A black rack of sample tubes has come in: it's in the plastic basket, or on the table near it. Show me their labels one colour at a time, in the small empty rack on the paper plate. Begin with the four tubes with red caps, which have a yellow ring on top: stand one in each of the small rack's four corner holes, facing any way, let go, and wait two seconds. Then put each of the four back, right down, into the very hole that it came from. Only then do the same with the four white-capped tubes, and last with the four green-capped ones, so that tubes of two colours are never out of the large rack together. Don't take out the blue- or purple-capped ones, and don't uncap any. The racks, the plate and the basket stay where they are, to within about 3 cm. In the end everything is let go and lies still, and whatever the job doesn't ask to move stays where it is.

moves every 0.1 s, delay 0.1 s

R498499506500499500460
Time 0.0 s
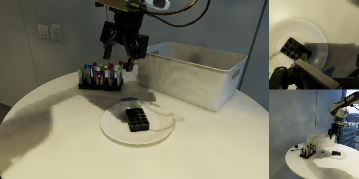C526 R484541375476597496426485566088e421460289

R496498512501498500460
R491496525501495499460
R487494538502493499460
R484492548503491498466
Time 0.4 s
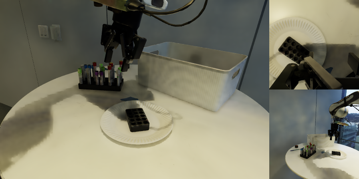C526 R482540377477597495424485564060e421460290

R484492553504490497476
R485492552504490496486
R486492552504489496500
R486491551504489496500
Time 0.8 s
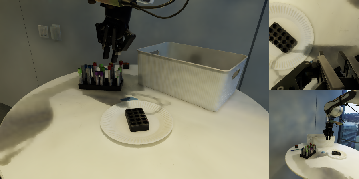C526 R477538390481598496418486555031e423460295

R486491551504488495500
R486491551504487495500
R487491551503487494500
R488492551503487493500
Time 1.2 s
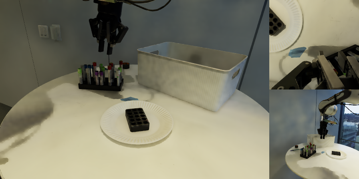C526 R471536406487599498411489544031e424460301

R490492551503486493500
R490492551502486492500
R491492550502486493500
R490492551501486493500
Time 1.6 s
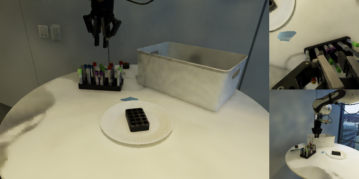C526 R466534419493600499406494533031e425461309

R490492551501486494500
R490492552501486494500
R491492549501488495500
R493493543500489497500
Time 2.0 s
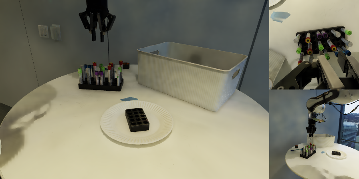C526 R461532431497600500403497522031e427462317

R495493536499491498500
R497494529499492498500
R498494523498494498500
R499495515498495499500
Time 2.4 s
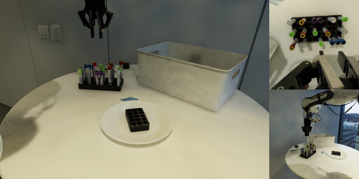C526 R459531443499600501401499514031e428465325

R499495512498496499500
R499495510498496499500
R499495510498496499500
R498496510498496499500
